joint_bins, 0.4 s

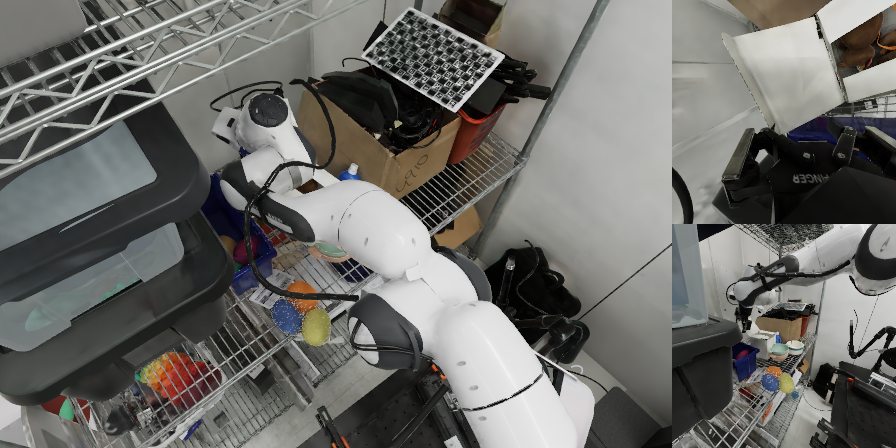R joints -5 72 11 -41 -10 140 -80, 914 -4 186, 47 2 -88, -88 16 -46, 88. Camera 181 236 1098, 44 -30 -85, -56 -83 1

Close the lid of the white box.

128 123 128 128 128 113 128 255
